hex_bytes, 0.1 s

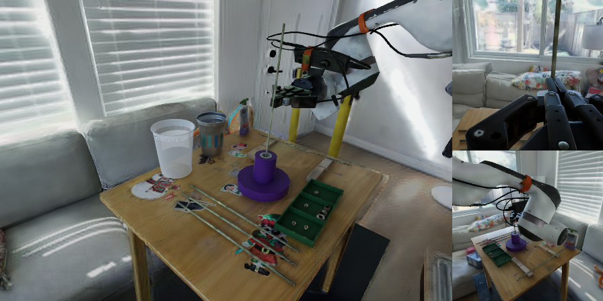R 117 190 582, -68 -2 -73, -73 -3 68, 4. Camera 424, 1 48 88, 100 -2 0

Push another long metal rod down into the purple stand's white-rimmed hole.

7DC8028007F980A803FEF
